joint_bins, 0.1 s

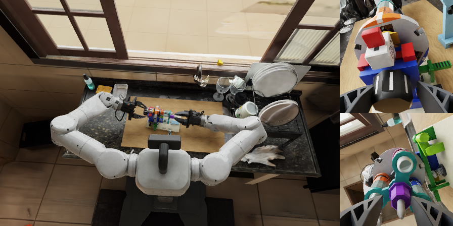R joints 0 -42 -54 -90 159 40 54, 374 -46 118, 12 99 1, -37 6 -93, 32. L joints -12 -25 39 -91 -55 -28 -53, 393 150 117, 0 -86 -51, -96 15 -25, 53. Camera -178 -25 1209, 47 2 -88, 6 -100 1

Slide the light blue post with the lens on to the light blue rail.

128 129 129 129 124 126 130 86 127 129 128 129 127 128 126 153
